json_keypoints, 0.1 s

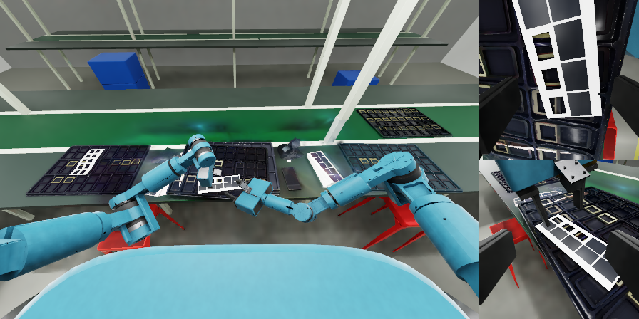R 441 24 156, 53 76 -38, 82 -58 0, 72. L 525 137 108, 18 -1 -98, -98 6 -18, 72. Base. Head 0 48. Camera 63 2 770, 66 -1 -75, -1 -100 0
{"right": {"points": [376.8, -67.1, 201.4, 403.0, 50.4, 156.5, 478.3, -2.5, 156.2]}, "left": {"points": [503.5, 138.2, 225.8, 479.8, 140.1, 99.5, 570.1, 134.3, 116.0]}, "base": [0.0, 0.0, 0.000], "head": [0.000, 0.837]}

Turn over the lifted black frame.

{"right": {"points": [376.7, -67.0, 201.7, 403.0, 50.4, 156.6, 478.2, -2.5, 156.3]}, "left": {"points": [503.6, 138.3, 226.1, 479.8, 140.0, 99.8, 570.1, 134.3, 116.2]}, "base": [9.6, -0.5, 0.000], "head": [0.000, 0.835]}
